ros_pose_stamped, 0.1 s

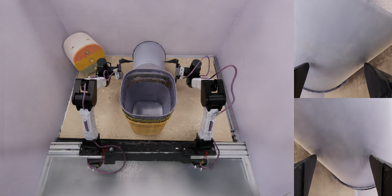R 480 -115 173, 11 99 -1, 67 -7 74, 88. L 485 103 170, 12 -99 -1, -68 -7 -73, 88. Camera -163 13 952, 48 -1 -88, 0 -100 1
right_pose: {position: {x: 0.4798, y: -0.1152, z: 0.1732}, orientation: {x: -0.290, y: -0.647, z: -0.671, w: 0.217}}
right_gripper: {position: 0.0882}
left_pose: {position: {x: 0.4853, y: 0.1030, z: 0.1702}, orientation: {x: 0.299, y: -0.646, z: 0.668, w: 0.218}}
left_gripper: {position: 0.0882}

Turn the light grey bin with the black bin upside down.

right_pose: {position: {x: 0.4892, y: -0.0780, z: 0.2058}, orientation: {x: -0.349, y: -0.616, z: -0.613, w: 0.350}}
left_pose: {position: {x: 0.4908, y: 0.0672, z: 0.2075}, orientation: {x: 0.342, y: -0.622, z: 0.608, w: 0.356}}
left_gripper: {position: 0.0881}
